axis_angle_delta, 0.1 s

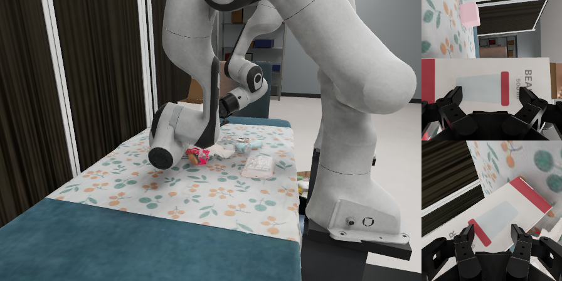R 500 -112 123, 56 76 -33, -57 6 -82, 54. L 516 -2 117, 21 -98 -4, -8 -6 100, 85. Camera 70 931 437, 33 -88 -34, -93 -36 0

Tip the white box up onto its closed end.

right position: -0.6 1.9 0.0; rotation: 0.44 -0.53 0.72 2.3; gripper: 5.5
left position: -0.9 -1.3 -0.4; rotation: -0.39 -0.55 -0.74 2.7; gripper: 8.5
